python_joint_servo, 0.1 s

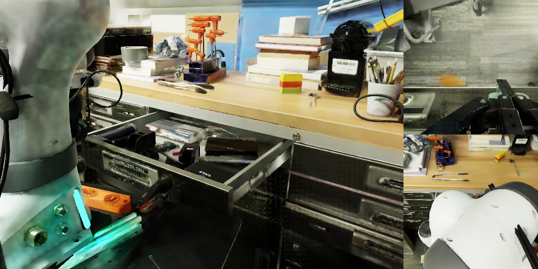R joints 24 12 8 -160 -24 173 68, 287 223 249, 1 0 -100, 23 97 0, 0. Camera -294 -398 584, 86 37 -35, 40 -92 0
arm.servo_j([0.425, 0.213, 0.136, -2.797, -0.415, 3.014, 1.194])
arm.gripper.move(0.000)

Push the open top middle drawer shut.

arm.servo_j([0.423, 0.219, 0.137, -2.792, -0.413, 3.015, 1.191])
